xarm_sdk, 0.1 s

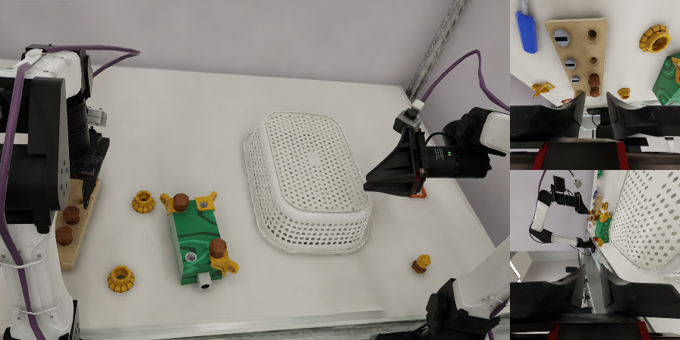R 240 -202 188, 23 94 -26, 18 -30 -94, 31. L 283 304 83, 2 -1 -100, -16 -99 0, 46. Camera -249 190 731, 66 -24 -71, -15 -97 19
right.set_servo_cartesian([240.1, -201.5, 187.6, -105.5, -13.8, -9.8])
right.set_gripper_position(289)
left.set_servo_cartesian([282.8, 304.3, 82.8, 179.7, -1.2, -9.2])
left.set_gripper_position(432)

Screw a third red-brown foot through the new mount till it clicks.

right.set_servo_cartesian([239.9, -201.4, 187.4, -105.5, -13.8, -9.8])
right.set_gripper_position(290)
left.set_servo_cartesian([283.2, 305.1, 78.1, 180.0, -0.4, -9.5])
left.set_gripper_position(436)
